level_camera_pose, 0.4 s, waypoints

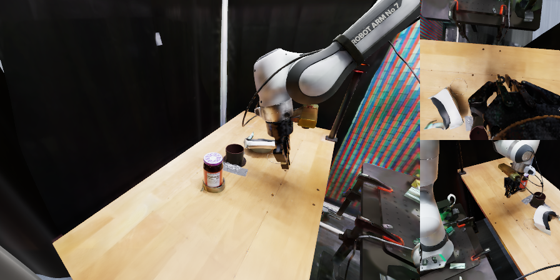R 250 367 448, 29 94 -16, -51 1 -86, 20. Camera 486, -1 52 86, 100 1 0
R563592362529594484449501414020

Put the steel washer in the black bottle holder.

R534589395506600496450500413000
